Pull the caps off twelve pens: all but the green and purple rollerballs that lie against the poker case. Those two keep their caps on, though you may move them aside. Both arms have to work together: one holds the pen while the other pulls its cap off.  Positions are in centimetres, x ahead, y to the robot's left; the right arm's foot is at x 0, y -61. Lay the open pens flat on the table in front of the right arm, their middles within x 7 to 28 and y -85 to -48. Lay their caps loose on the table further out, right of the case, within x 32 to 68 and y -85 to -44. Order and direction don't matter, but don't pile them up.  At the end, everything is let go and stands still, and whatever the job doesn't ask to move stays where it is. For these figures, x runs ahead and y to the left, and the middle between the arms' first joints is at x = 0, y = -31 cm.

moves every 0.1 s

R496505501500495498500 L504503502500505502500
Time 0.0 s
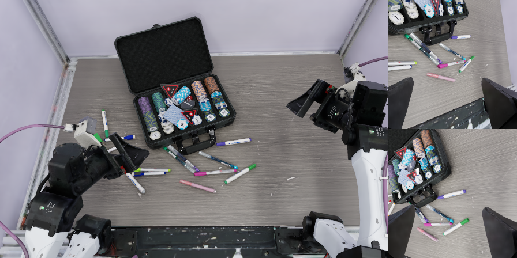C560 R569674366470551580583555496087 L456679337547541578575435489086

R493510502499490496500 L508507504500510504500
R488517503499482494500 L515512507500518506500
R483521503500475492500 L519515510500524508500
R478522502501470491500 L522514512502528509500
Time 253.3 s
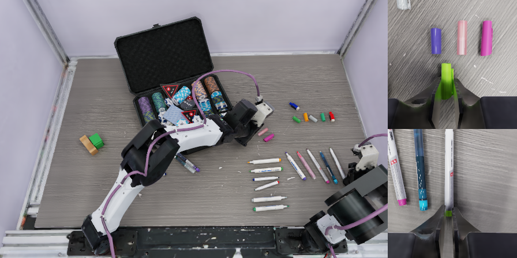C560 R616736338487572568598499519009 L543735380556571542560500420013

R497499501 L501499502
hold
hold
hold
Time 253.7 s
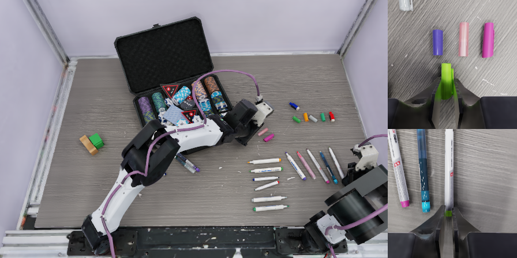C560 R615736338487571569598500519009 L543735381556571543561500421013

hold
hold
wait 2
R501499500500500500514 L499500499500501500514
R500500500500500500510 L499500499500501500511
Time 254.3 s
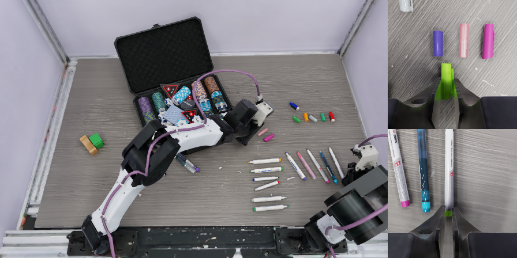C560 R615735338487571569598500519015 L543735381556570543561500421019

R500500500500500500509 L499500499500501500509
hold
hold
hold
R499484500 L498484499
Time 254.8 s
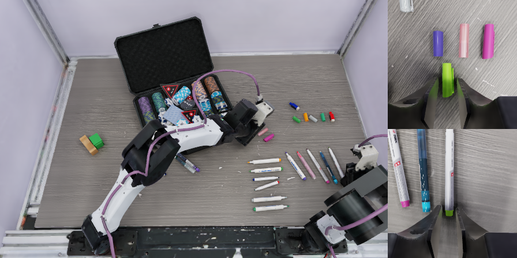C560 R615735338487571569598500519019 L543735381556570544561500421024

R498468500500499500500 L498468498
R481458503500491497500 L490449495500502501500
R466454507501484494500 L482431492500503500500
R451468507501479495500 L472430490502506498500
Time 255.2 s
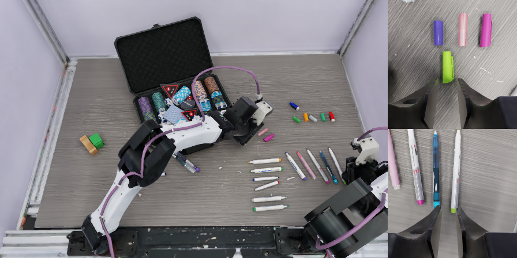C560 R612725339487570570597495523019 L540732379553574541561500421024

R445481504500478496500 L467438488503508496500
R456492501499482497500 L462461488502508497500
R461497500498484497500 L456487487500509500500
R464501499498485497500 L456500486500510501500
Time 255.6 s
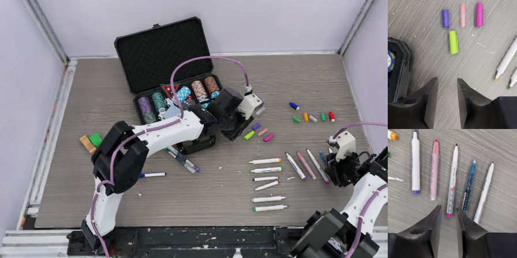C560 R597718341475568569589488544019 L531716375558571540556500417024

R465501500498486496500 L456500484501512500500
R476502498498491496500 L471490490503510497500
R479502499498493496507 L475482493505510494500
R480502499498493496507 L475482493506511493500
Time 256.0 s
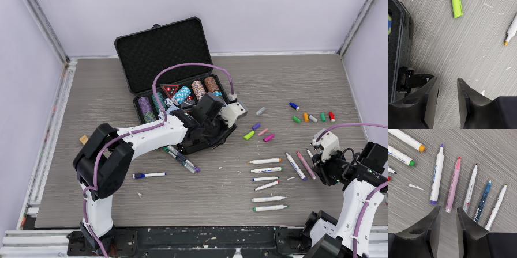C560 R585716342466567566580483557023 L517720369558575532550499413024

R475502501498490495506 L465488488505512495500
R483503501498494496500 L473489493504510495500
R485501502499495495500 L474488493504510495506
R485500504500495494500 L473490491504511495506
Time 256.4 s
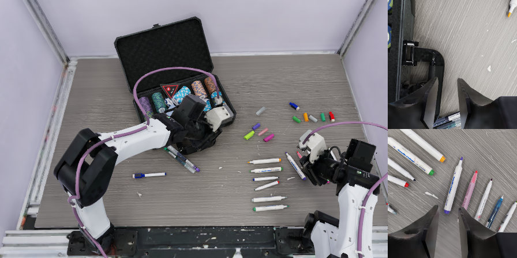C560 R577715342460567562573482566026 L506720366561574529544499410026

R478498506502491493500 L464495485503513496505
R486499506502495494500 L473492489504510496500
R488499507502496494508 L473492489504511496500
R487498509503496494508 L471495485503512497500
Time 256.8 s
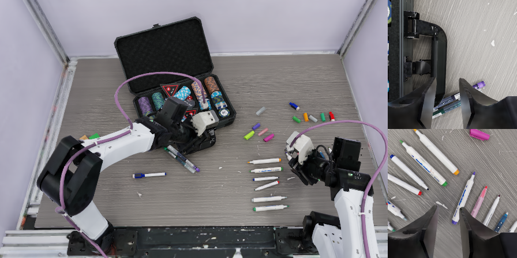C560 R570715342456568559565480573028 L497720364563573526539500408029

R479496510504492494506 L462499481501513497500
R486496510504495495500 L470498485501510498500
R488495512505496495500 L471498482501512498500
R486494513506496494500 L469501479500513498500
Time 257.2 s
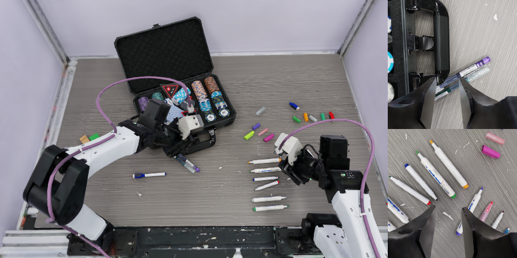C560 R562714342451568554557478579033 L487720362565572524533502405029

R478493514507492494500 L460504474499514498500
R484494514506495495500 L467502480499511498500
R486493516507496496508 L470502477499512498506
R485491517508496496508 L470502474498514498506
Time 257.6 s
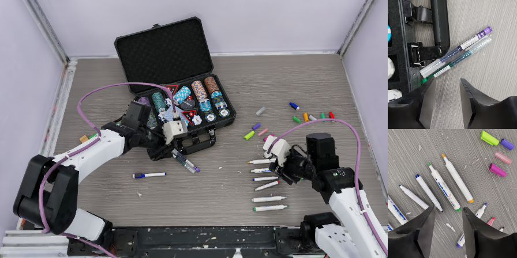C560 R554714342446568550546475585038 L475720358567572519525503403032

R477488517509492496506 L462505471497514498505
R483489517508495496500 L470503475497511498500
R484487519509496497500 L472504472498513498500
R483483521510496497500 L473504470497514497500
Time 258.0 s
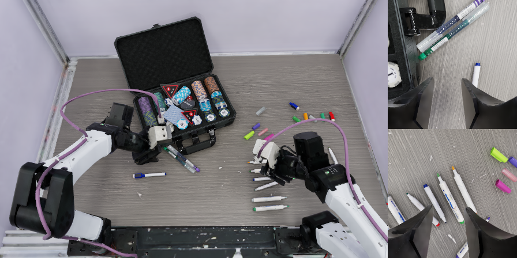C560 R548715342443569544536473589041 L464722355566573515518503402034

R480480521511495498500 L470504469497513497500
R484481521510497498500 L478502474497510496500
R487482521510499499500 L485501473497511496500
R489483520510499499500 L489500475497510495500
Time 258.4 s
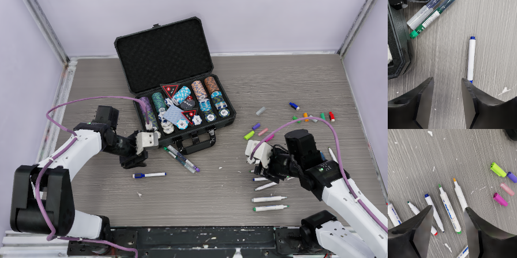C560 R543714342441569542530470591041 L455723351566574510511503401034

R488482519510498499500 L488500477497509495500
R488482519510499499500 L489500479497507495500
R490482519510499500500 L494499480496507495500
R491483518509500500500 L496499482496506495500
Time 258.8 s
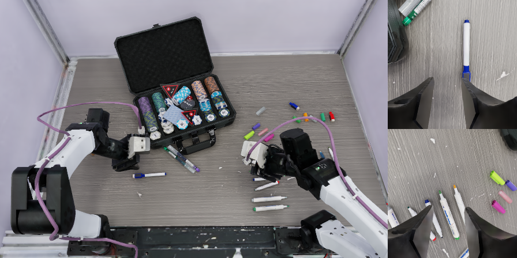C560 R541713343439568541526469591041 L450723349566574508506505400034

R492483518509500500500 L498499483496505494500
R491483518509499500500 L497498485496504494500
R490483518509499499500 L497498486496504494500
R491483518509499499500 L498498486496503494500
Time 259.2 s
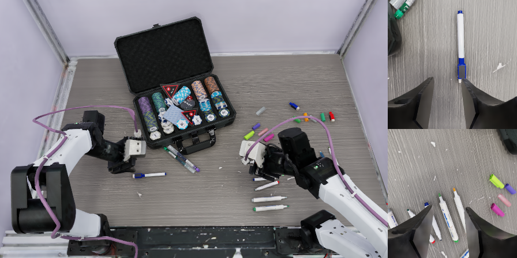C560 R539713343439568540525469592041 L447724347566575506504504400034

R492483517509500500500 L502496488496503494500
R495484517509501500500 L504495490497502494500
R496485517509501500500 L506495491496501494500
R496485516509501500500 L506495492496501494500
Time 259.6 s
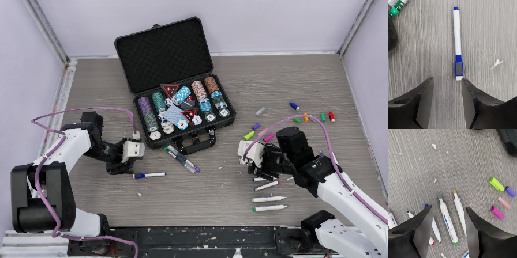C560 R538713344438568539524468592041 L446725346566575504502504400034

R496485516509501499500 L506495493496500494500
R497486514508501500500 L506495493497500494500
R498490511505501500500 L505495495497500495500
R500496506503501499500 L503495497498500497500
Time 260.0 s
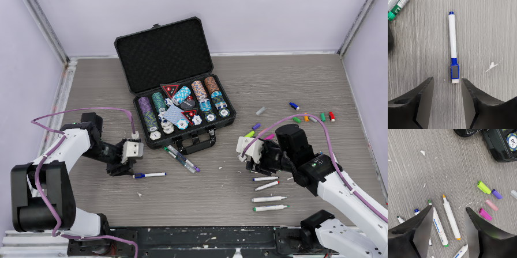C560 R537709347438565544525463589041 L447724345569572502502501400034

R501500502 L502497498
hold
hold
hold
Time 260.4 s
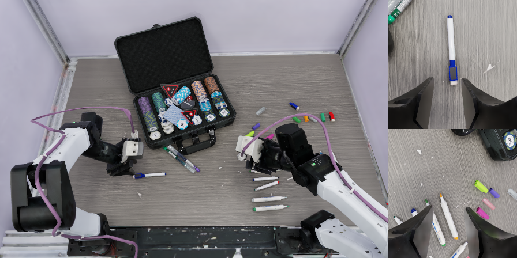C560 R538709348440565546525461589041 L448723344570571501501500400034

R500501498
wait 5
L500510497501497500500
L500518495501495500500
L500519494500495500500
L500518497501495500500
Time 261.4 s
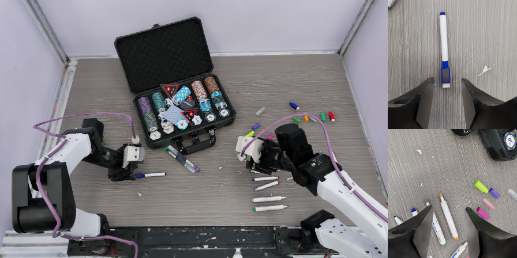C560 R538709348440565545525461589041 L448727342570571501503499400034

L500516503502496500500
L500517502502496500500
L500516502501497500500
L499515501
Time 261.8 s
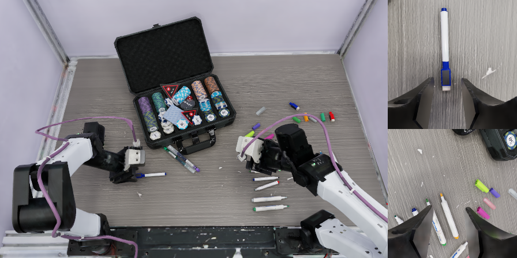C560 R538709348440566545525462589041 L448731342570571504505501400034

L499514501
L500513500
L500513500
L500513500
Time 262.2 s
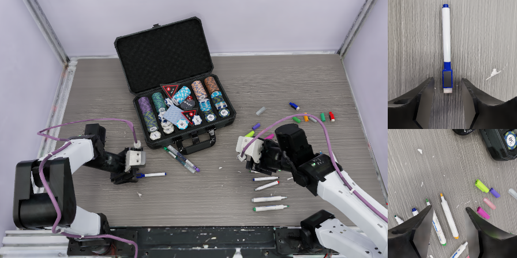C560 R538709348440566545525462589041 L448734343570571505505501400034

L500511499
L500508498
L500505498
L500505498
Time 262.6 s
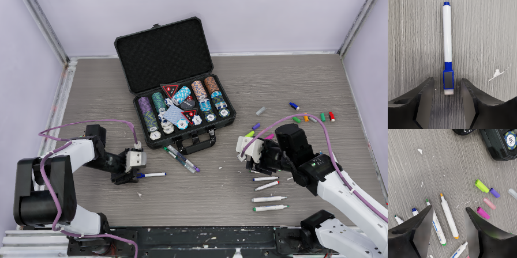C560 R538709348440566545525462589041 L448735343570571505505502400034

L500505497
L500505497
L500504497
L500504497
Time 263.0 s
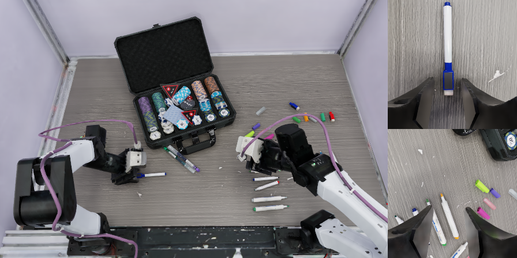C560 R538709347439566545525462589041 L448735343571571506507501400034

L499504497
L499503497
L498503497
L499503497
L499503497
L498503497
L498503497
L499503498
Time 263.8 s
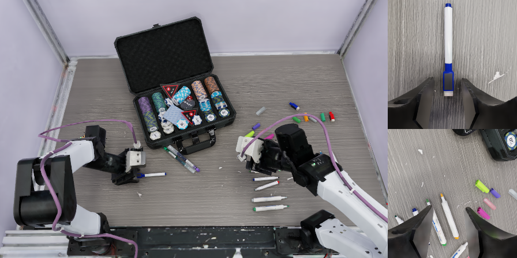C560 R538709347439566545525462589041 L448735343571570506507501400034

L499503497499500502466
L499503497499500502466
L498503500500501502477
L496503502501501503489
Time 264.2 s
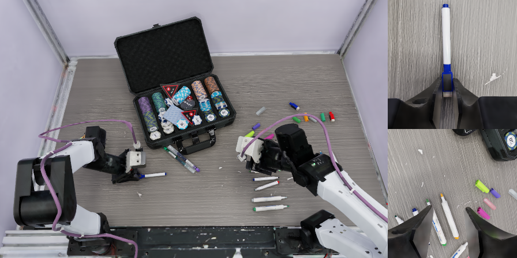C560 R538709347439566545525462589041 L449735342572569505508499400012

L496503501501501503489
L497503501501501503489
L497490501501501503490
L497476501501501503490
L503463503501501503490
L511451507501502502490
L515451509
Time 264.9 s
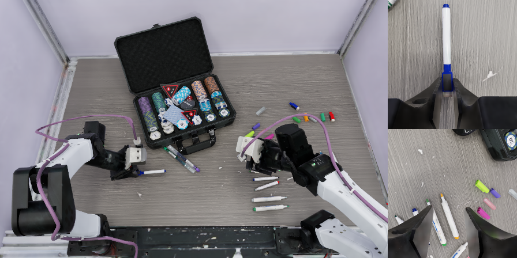C560 R538709347439566545525462589041 L450728343570571506507501400012

L526462506497501500490
L534472504493500500490
L541477507493500500490
L544479513494499500490
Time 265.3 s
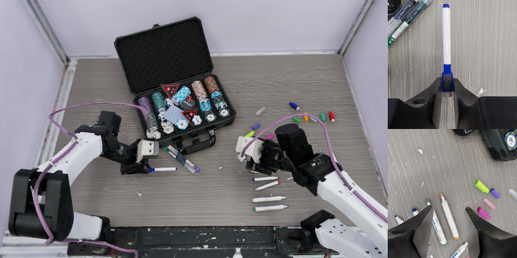C560 R538709347439566545525462589041 L460722342570571498502495400012

L544482517495497500490
L545483521496497499490
L546483523498497499490
L548482525499497498490
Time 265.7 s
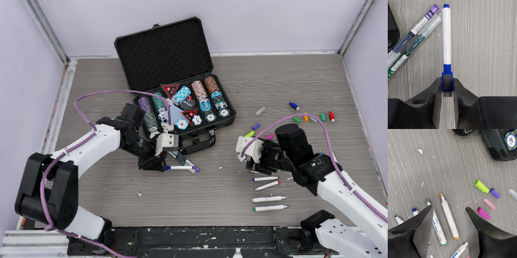C560 R538709347439566545525462589041 L473721344569572490501485401012

L549481524499497498490
R492501501501496500505 L550480524499498498490
R484501503502493500505 L551480524499498497490
R480501504503492500500 L545481522500498497490
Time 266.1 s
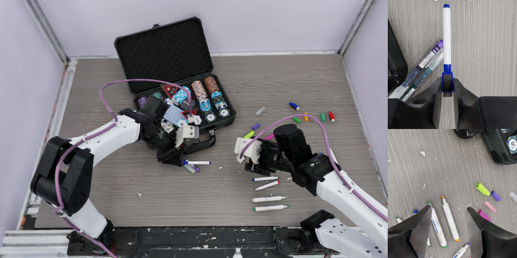C560 R536710347438566544523462589045 L485720347569571486501480402012

R470499507506488500506 L540482519501498497490
R461498511508484500506 L537481518501499497490
R467494512508487501505 L529481516502499497490
R466491516510488503500 L521482514503499497490
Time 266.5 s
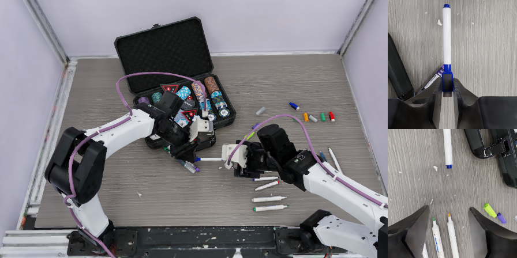C560 R528714346435568534509462592051 L495719350569571483501476403012

R468488517510490504500 L511484510504499497490
R466490516510489504500 L509484510505499497490
R470493515508492503500 L509484510505500497490
R475494515507495503500 L509484510505500497490
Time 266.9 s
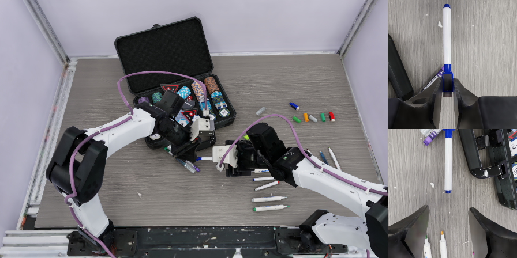C560 R520716348432566531500458591051 L496718351569570484502476403012

R479494515506497503500 L508485510505500497490
R482494515506499503500 L506489506504500498490
R486493514506499503500 L503494503
R487493513505500503500 L501496501
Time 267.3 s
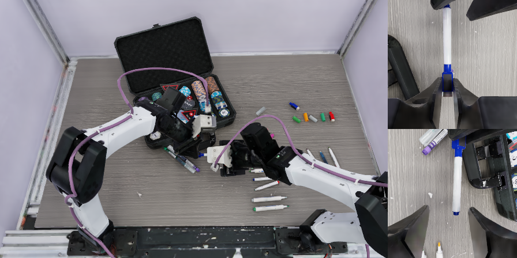C560 R516717350430565530498457590051 L498716352570570486501478402012

R488494513505501503500 L500496501
R488496513504501502500 L500496501
R489496513504501502500 L500496501
R492494513504502502500 L500497501
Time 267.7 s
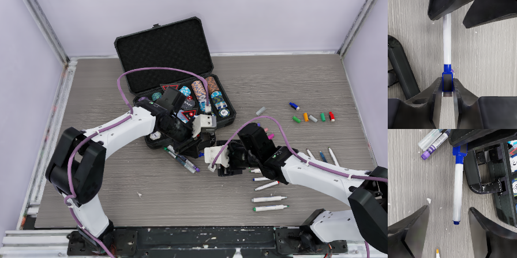C560 R514719350429565529497456590051 L498715353570570486501479402012

R493492512504502502500
R494490511504502502500
R495491510504502501500
R496492510503502501500
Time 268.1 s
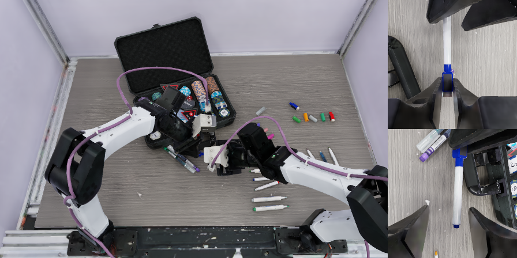C560 R513718351429564529497455590051 L498715353571570487501480402012

R496492510503502501500
R497493509503502501500
R499496506
R500499503
